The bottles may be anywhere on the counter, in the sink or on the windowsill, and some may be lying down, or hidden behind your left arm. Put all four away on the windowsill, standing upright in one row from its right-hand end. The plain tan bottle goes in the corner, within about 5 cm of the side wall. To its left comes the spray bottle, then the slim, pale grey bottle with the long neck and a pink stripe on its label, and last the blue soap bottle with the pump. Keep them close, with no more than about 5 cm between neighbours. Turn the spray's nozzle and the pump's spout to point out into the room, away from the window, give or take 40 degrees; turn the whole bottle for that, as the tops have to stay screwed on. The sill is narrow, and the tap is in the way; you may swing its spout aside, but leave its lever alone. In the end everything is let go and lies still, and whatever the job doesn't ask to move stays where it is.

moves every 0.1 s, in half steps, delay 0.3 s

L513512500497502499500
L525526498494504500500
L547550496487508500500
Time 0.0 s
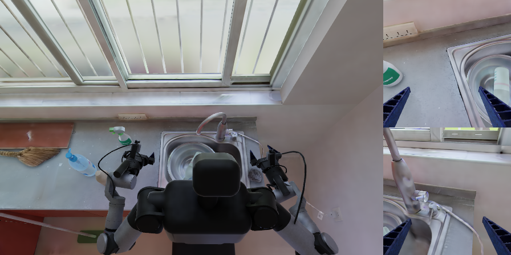C563 R590801367476527593597499525104e617754240 L429804366520559578597501474104e411775249

L564566496485512499500
L585584494480514498500
L594594490477514500500
L602594489475516500500
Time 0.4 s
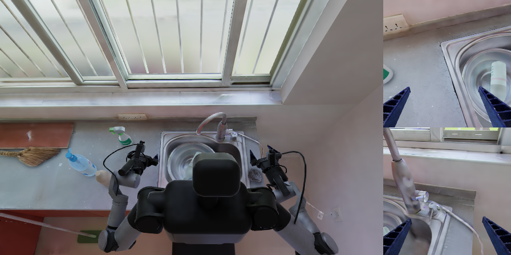C563 R590801367476527593597499525104e617754240 L435811365523564574595500470104e412778252

L600594488475516502500
L601594486476514504496
L602596483474514505500
L602594483475514507500
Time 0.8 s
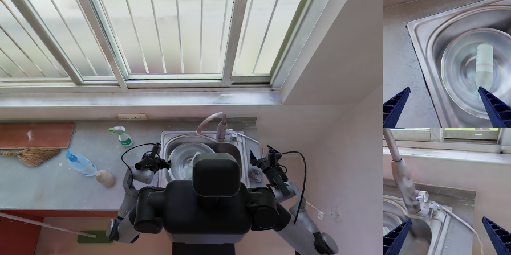C563 R590801367476527593597499525104e617754240 L454830363528575559592496461104e417785262

L598594483475512509500
L586582480478512510500
L572568481481510511500
L550546487487506507500
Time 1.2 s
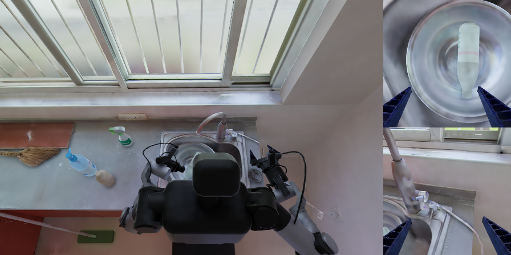C563 R590801367476527593597499525104e617754240 L476853360529587540588492453100e429794275

L535530492493504505500
L514516497e497498520
L508504497e488496515
hold
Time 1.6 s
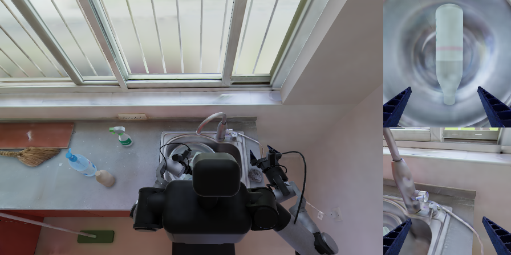C563 R590801367476527593597499525104e617754240 L487862357526592530586492450100e437797282

hold
hold
hold
R486498507497496499500 L503508503
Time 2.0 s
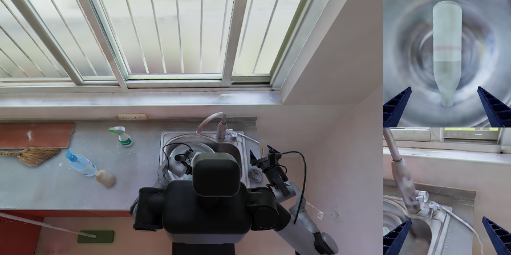C563 R590801367476527593597499525104e618753242 L488864357525592529586493450100e437797284

R472494516495494498500 L508518506
R440484529490486495500 L516536509
R418478539487482494500 L520550514e508498529
R396462543486474490500 L521564518498502501500e509498537
R386456542481470490500 L517570519
R389444533485468488500 L519566517
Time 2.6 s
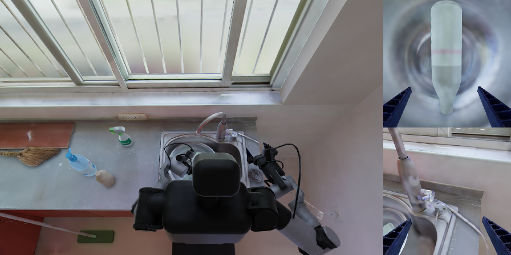C563 R580799372470535589594498533104e623752252 L491870359525592529586492450100e439797287

R398440523488468489500 L516562516
R407434512490466491500 L510544511498500501485e509494533
R413426505493466492500 L506528506498500501485e498492530
R423422499498468494495 L500512506501502502460
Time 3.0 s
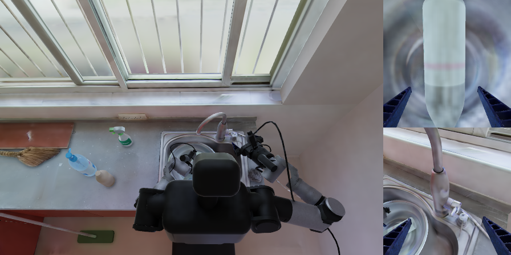C563 R557790379455549575585497553104e631743277 L495884363525592529586492449100e442797293

R430420495501468497500 L500504500500500500460
R435420489503464501500 L500502500500500500460
R437418490506464504500 L500500500500500500460
R441414489507462508500 L500500500500500500460e486494514
